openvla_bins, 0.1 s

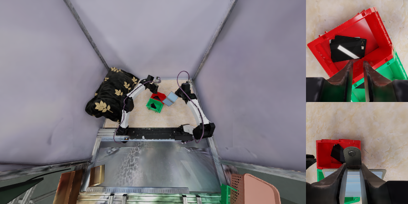R 243 -96 874, -1 -38 93, 81 54 22, 20. L 39 -113 1002, 65 15 75, 57 56 -61, 15. Camera 972, -4 -49 -87

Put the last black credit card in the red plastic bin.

128 128 128 128 128 128 0 126 126 123 131 127 131 49
